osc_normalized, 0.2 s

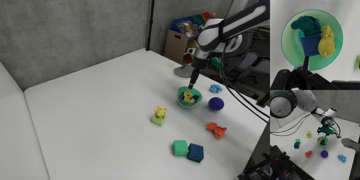R 655 -40 159, -12 20 -97, -54 81 23, 88. Camera 297 532 639, 66 -37 -66, -48 -88 1

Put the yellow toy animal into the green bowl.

[0.000, 0.000, 0.076, -0.005, 0.000, 0.004, -1.00]
